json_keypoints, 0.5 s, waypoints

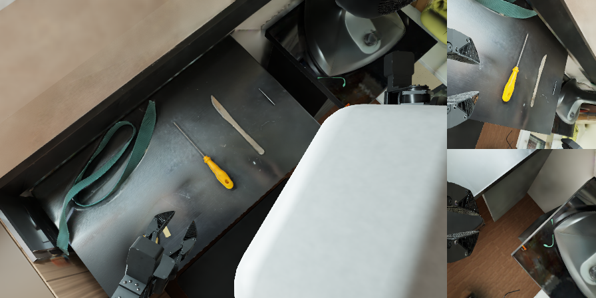R 163 -367 39, 26 -11 -96, -66 -75 -10, 24. L 253 102 99, 29 -70 -65, -92 -38 0, 41. Camera 166 58 877, 18 -16 -97, -66 -75 0
{"right": {"points": [130.9, -354.5, 154.5, 177.0, -351.0, 41.6, 148.0, -383.7, 37.3]}, "left": {"points": [218.9, 185.8, 177.9, 225.2, 90.0, 99.6, 281.7, 113.5, 99.4]}}

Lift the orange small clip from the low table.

{"right": {"points": [170.1, -384.0, 97.1, 209.9, -407.0, -15.9, 169.3, -424.3, -18.0]}, "left": {"points": [230.4, 169.2, 163.4, 222.1, 57.1, 112.2, 279.8, 68.3, 112.0]}}
